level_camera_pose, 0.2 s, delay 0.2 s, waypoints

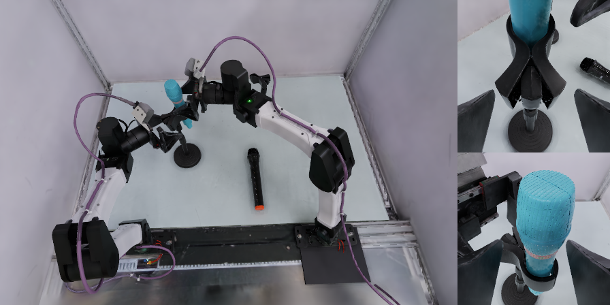R -159 608 523, -99 8 10, 10 -10 99, 71. L -197 699 494, 74 10 66, 67 -4 -74, 85. Camera 937, -1 87 49, 100 1 0
R460652381401508510510490599071 L451675374574510566567496426085

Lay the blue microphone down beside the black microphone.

R458656383401510514513493599070 L452670376574506567567499426085
